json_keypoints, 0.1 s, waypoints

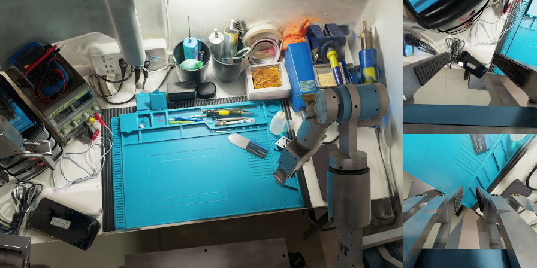R 361 -202 59, 0 0 -100, 57 -82 0, 28. L 404 381 151, -1 -4 -100, 17 -98 4, 92. Camera 59 39 1000, 42 -5 -90, -11 -99 0
{"right": {"points": [361.7, -201.9, 179.3, 347.7, -181.9, 59.3, 375.2, -221.5, 59.2]}, "left": {"points": [405.2, 386.0, 271.1, 413.4, 325.8, 153.5, 394.1, 436.0, 149.0]}}

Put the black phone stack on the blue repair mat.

{"right": {"points": [361.6, -201.7, 179.7, 347.7, -181.7, 59.7, 375.1, -221.1, 59.6]}, "left": {"points": [384.7, 373.4, 225.7, 408.4, 313.3, 110.0, 355.2, 411.5, 102.3]}}
